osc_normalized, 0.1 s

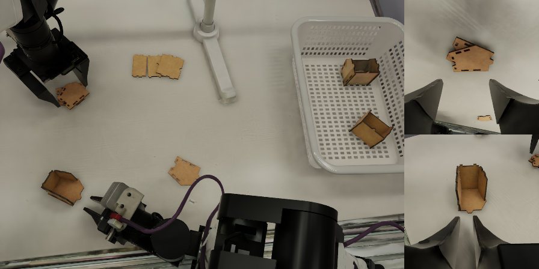R 146 145 42, 46 89 -7, 89 -46 -1, 19. L 384 215 43, -2 1 -100, 71 -70 -2, 64. Camera 21 5 719, 37 -9 -93, -2 -100 9

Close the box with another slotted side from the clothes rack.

[0.000, 0.000, 0.000, 0.000, 0.000, 0.000, 0.54, 0.007, 0.002, -0.016, 0.000, 0.000, 0.000, -0.49]
